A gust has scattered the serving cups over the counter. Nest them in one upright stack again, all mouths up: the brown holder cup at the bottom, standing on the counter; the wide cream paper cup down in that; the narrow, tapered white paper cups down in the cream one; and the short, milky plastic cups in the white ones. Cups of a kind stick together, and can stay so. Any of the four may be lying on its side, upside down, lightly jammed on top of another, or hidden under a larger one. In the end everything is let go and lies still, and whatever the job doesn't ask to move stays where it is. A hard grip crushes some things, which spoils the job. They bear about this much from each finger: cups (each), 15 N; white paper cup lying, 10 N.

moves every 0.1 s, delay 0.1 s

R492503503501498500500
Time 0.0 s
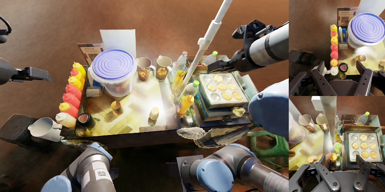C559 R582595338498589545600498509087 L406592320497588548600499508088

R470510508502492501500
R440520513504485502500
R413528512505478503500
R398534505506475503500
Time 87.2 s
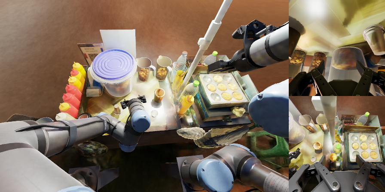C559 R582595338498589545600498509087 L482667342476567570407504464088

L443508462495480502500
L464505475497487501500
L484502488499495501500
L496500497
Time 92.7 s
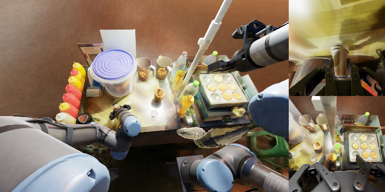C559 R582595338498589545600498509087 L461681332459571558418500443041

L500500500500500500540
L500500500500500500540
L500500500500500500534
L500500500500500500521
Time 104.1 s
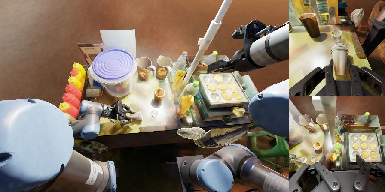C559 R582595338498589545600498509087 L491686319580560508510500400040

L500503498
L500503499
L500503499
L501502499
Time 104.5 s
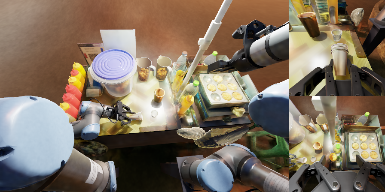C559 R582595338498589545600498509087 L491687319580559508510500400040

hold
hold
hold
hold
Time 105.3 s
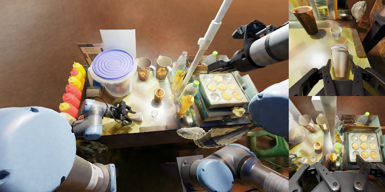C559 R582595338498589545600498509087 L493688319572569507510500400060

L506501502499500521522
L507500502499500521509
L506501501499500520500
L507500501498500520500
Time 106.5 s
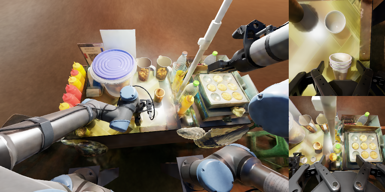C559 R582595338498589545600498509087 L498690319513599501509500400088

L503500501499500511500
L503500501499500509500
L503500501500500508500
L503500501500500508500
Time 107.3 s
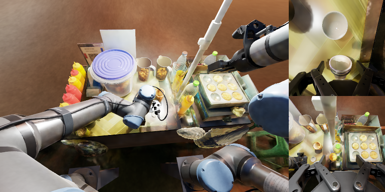C559 R582595338498589545600498509087 L500690320490600499509500400088

L503499501500500506500
L502499501500500506500
L503500501500500507500
L503500501499500507500
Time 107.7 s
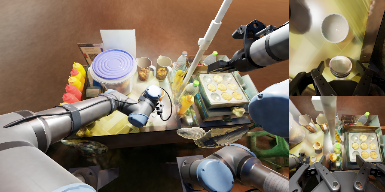C559 R582595338498589545600498509087 L501690320482598498509500400088

L503500501499500507500
L502500501500500507500
L501500500500500504500
hold
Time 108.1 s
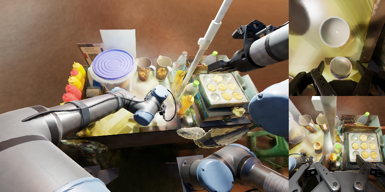C559 R582595338498589545600498509087 L502690320474596497509500400088

hold
L501499501
L501499502
hold
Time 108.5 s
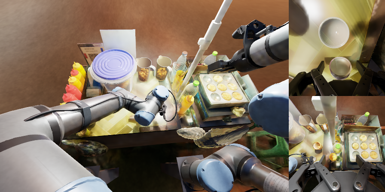C559 R582595338498589545600498509087 L502690320473596497509500400088

hold
hold
hold
L500500500500500500468
L500500500500500500468
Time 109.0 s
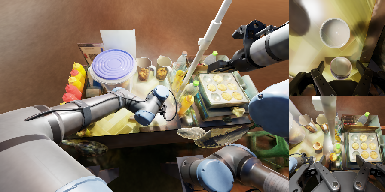C559 R582595338498589545600498509087 L502690320473596497509500400088

L500500500500500500469
L500500500500500500486
hold
hold
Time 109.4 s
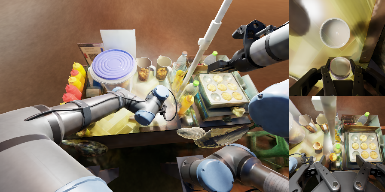C559 R582595338498589545600498509087 L502690320473596497509499400056

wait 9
L500496500
L500491500
L500488500
L500487500
L500488500
L500487501
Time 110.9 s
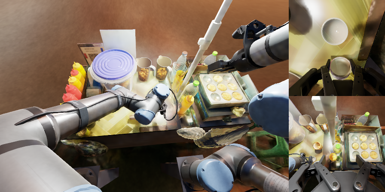C559 R582595338498589545600498509087 L502686320473596497509499400056

L500492501
L500496501
hold
hold
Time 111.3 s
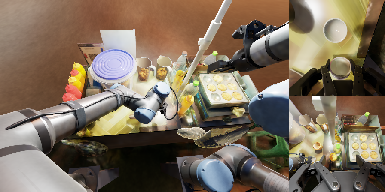C559 R582595338498589545600498509087 L502684320473596497510500400056

L502498502502499500500
L505494509507496498500
L510488519514491496500
L515481528521486494500
L519474534526482491500
L521465536530479488500
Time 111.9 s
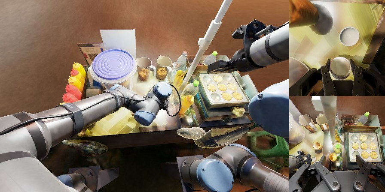C559 R582595338498589545600498509087 L506679328478597513523518404056

L522456537532476484500
L522448534533475480500
L521443531532475476500
L518439524530476474500
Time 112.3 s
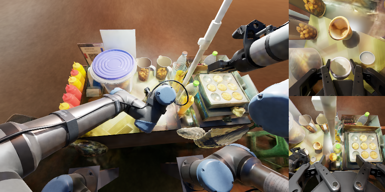C559 R582595338498589545600498509087 L514662342489588546556544430056

L514439518527478473500
L510443512524481474500
L506451507519484477500
L504462503514488482500
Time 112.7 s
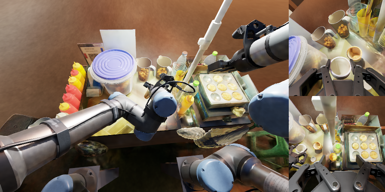C559 R582595338498589545600498509087 L519640349499569572585539464056

L502476501508493489500
L501491500504497495500
hold
hold
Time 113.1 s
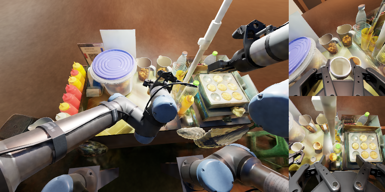C559 R582595338498589545600498509087 L520632350501561579592530476056

hold
hold
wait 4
L504502503501499498500
L512507512505497493500
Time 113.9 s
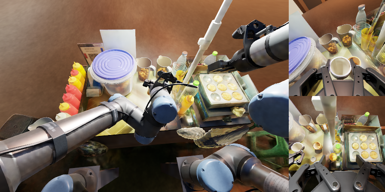C559 R582595338498589545600498509087 L520633349501561579592530476056

L522514522509494487500
L528521527512491481500
L528526525513491479500
L523525518511492481500
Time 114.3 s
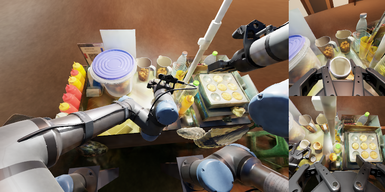C559 R582595338498589545600498509087 L527638357504551586598516486056

L515518511508495487500
L507508505503497494500
L502501502
hold
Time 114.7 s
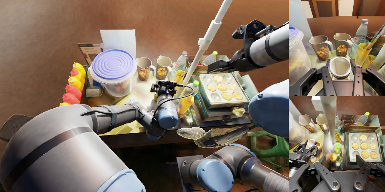C559 R582595338498589545600498509087 L532645360505543590600502493056

L501497500
L501498501
L501498501
L500498501
hold
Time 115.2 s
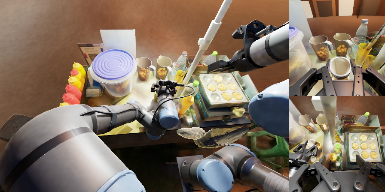C559 R582595338498589545600498509087 L532645361505543590600502493056

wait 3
L500506500
L500512500
L500517500501500500500
L500518499
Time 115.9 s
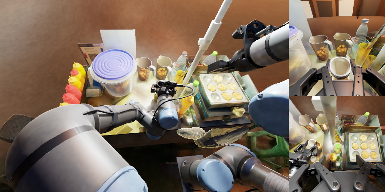C559 R582595338498589545600498509087 L532646361505542590600502493056

L500519499
L500518499500500501500
L500513499
L500511499
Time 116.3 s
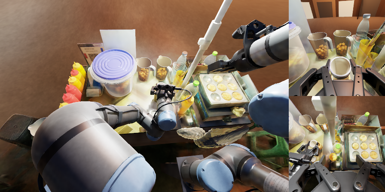C559 R582595338498589545600498509087 L532652361505541591600502494056

L501512499
L500513499
L500512499501500501500
L500511499
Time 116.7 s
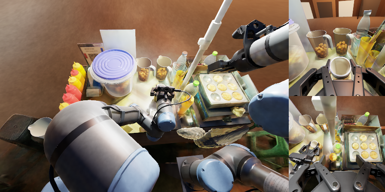C559 R582595338498589545600498509087 L532655361505541591600502494056

L500511499
L501509499
L501508499
L501508499
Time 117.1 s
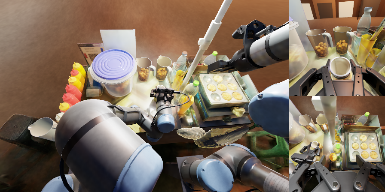C559 R582595338498589545600498509087 L532659361505540591600503494056

L500507500
L500507500
L500506500
L501506500
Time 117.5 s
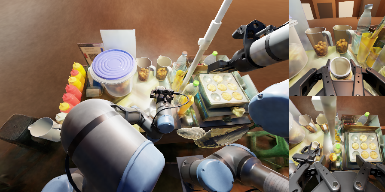C559 R582595338498589545600498509087 L532661361505540591600503494056

L501504500
L501504499
L500504499
L500505499
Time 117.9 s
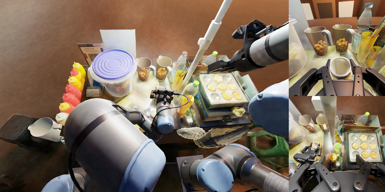C559 R582595338498589545600498509087 L533662361505540591600503494056

L500505500
L500505499
L500505499
L500504500
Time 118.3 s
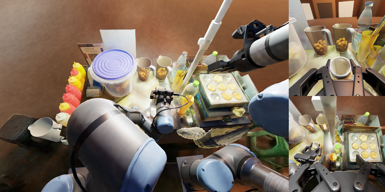C559 R582595338498589545600498509087 L533663361505540591600503494056

L500505500
L500505500501500501500
L500504500
L500504499
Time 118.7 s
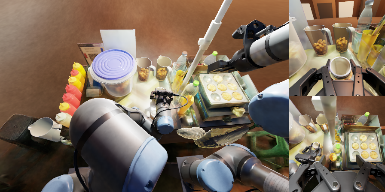C559 R582595338498589545600498509087 L532664361505540592600503494056

L501503499
L501503499
L500502500
hold
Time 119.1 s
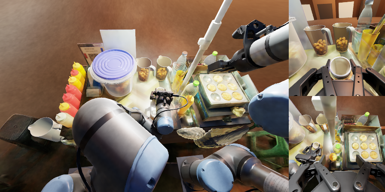C559 R582595338498589545600498509087 L533665361504540592600504494056

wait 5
L500495498500500500532
L500489496500500500532
L500484495500500500531
L500484495500500499518
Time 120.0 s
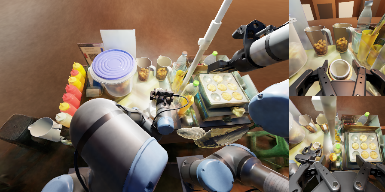C559 R582595338498589545600498509087 L533663360504540592600504494077

L500484495500500499505
L500484495
L500489497
L499495498
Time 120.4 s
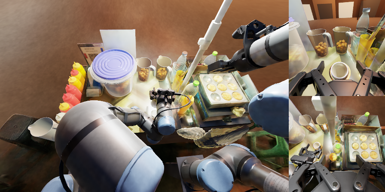C559 R582595338498589545600498509087 L533657358505540592600503493088

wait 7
L501501500499501501500
L501504499496503503500
L501510497491505505500
L500515494487506506500
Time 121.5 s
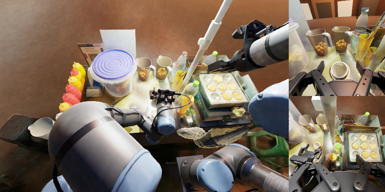C559 R582595338498589545600498509087 L533658358506543590599505491088

L499519490483508507500
L496523484480509508500
L493525477478510508500
L490527470476510507500
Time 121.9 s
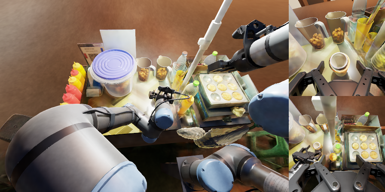C559 R582595338498589545600498509087 L532665353510562578597511479088

L488526464475510506500
L486524459475509504500
L485521456477507503500
L486517457479506502500
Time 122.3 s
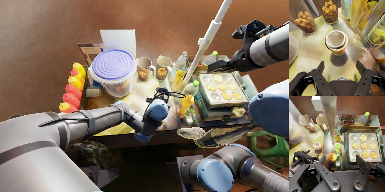C559 R582595338498589545600498509087 L528674339513584553593508464088

L488512461482504502500
L491508469486503501500
L494505480491502500500
L497503492496501500500
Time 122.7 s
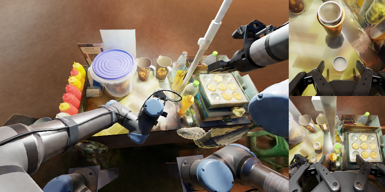C559 R582595338498589545600498509087 L524679326514593533591501458088

L498501499
hold
hold
hold
